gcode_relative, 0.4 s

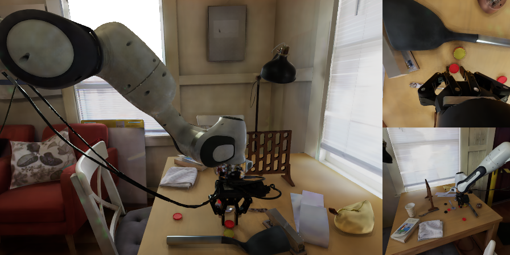R 668 -209 15, -1 0 -100, -71 70 1, 39. Camera 187 -515 458, 70 68 -22, 69 -72 -3

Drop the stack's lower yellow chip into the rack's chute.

G91 G1 X0.3 Y0.5 Z2.3 A0.0 B0.0 C0.0 S44.1
